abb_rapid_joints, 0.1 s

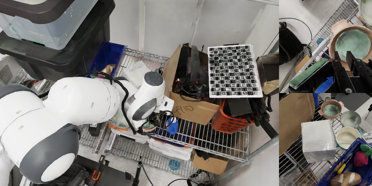R joints -23 38 0 -106 0 145 21, 594 -252 108, 1 0 -100, 70 72 1, 20. Camera 158 -366 1038, 51 20 -84, 37 -93 1
MoveAbsJ [-23.4,37.9,0.2,-105.8,0.1,144.6,21.3], vmax, fine, tool0;
g_MoveTo 19.9;

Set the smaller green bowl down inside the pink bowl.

MoveAbsJ [-23.0,25.1,0.3,-116.6,-0.4,142.1,22.2], vmax, fine, tool0;
g_MoveTo 27.1;
